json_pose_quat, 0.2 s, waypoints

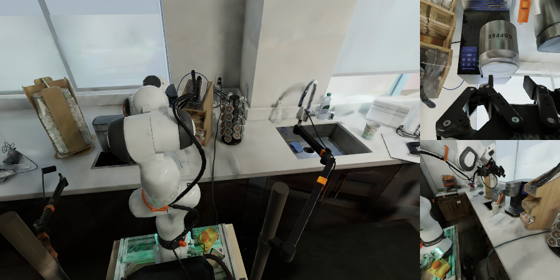R 586 52 388, 79 9 -61, -10 99 1, 54. Camera -516 -86 915, 79 -12 -59, -15 -99 0
{"arm": {"position": [0.586, 0.052, 0.388], "rotation": [0.441, -0.043, 0.896, 0.029], "gripper": 0.054}}

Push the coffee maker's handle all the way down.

{"arm": {"position": [0.579, 0.052, 0.399], "rotation": [0.435, -0.049, 0.899, 0.025], "gripper": 0.080}}
